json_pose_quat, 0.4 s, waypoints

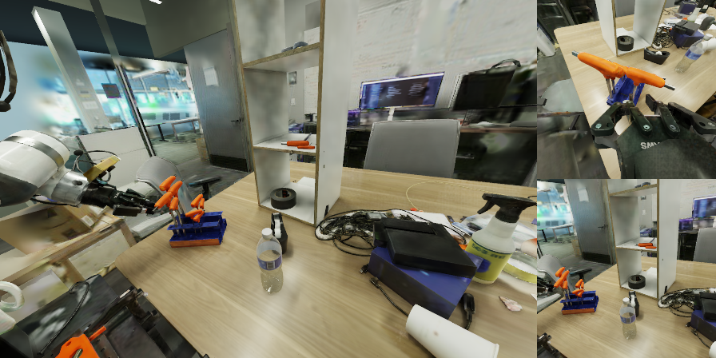R 375 341 189, 67 -40 -63, -51 -86 1, 30. Camera 204 -281 487, 74 54 -41, 56 -83 -8
{"arm": {"position": [0.375, 0.341, 0.189], "rotation": [0.116, 0.871, -0.236, 0.415], "gripper": 0.030}}

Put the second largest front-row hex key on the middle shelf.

{"arm": {"position": [0.416, 0.320, 0.154], "rotation": [0.117, 0.872, -0.236, 0.414]}}
